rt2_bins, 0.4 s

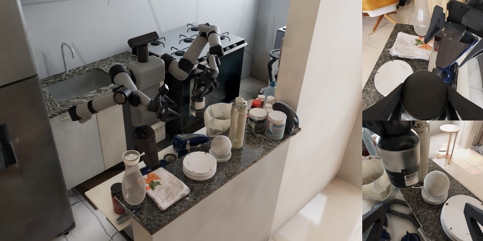R 395 -125 400, 50 80 -34, 85 -53 1, 88. L 419 -14 454, 15 -85 -50, -98 -18 0, 46. Camera 1431 -1022 1284, -62 55 -56, 67 75 0

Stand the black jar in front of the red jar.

0 125 146 126 128 130 141 0 128 128 128 128 128 128 255
